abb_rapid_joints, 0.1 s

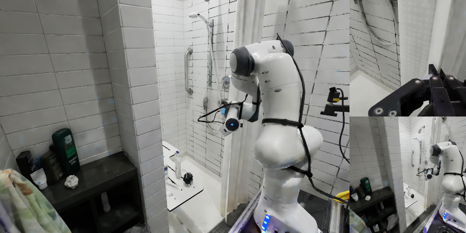R joints -19 19 -25 -132 -149 143 -9, 422 -492 151, 38 -85 -37, -91 -41 -1, 3. Camera -84 602 639, 67 -66 -34, -71 -70 -4
MoveAbsJ [-19.1,19.0,-24.9,-131.9,-149.2,142.5,-8.8], vmax, fine, tool0;
g_MoveTo 2.9;

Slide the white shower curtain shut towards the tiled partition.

MoveAbsJ [-13.1,12.8,-23.9,-141.7,-142.8,137.0,-13.0], vmax, fine, tool0;
g_MoveTo 0.0;
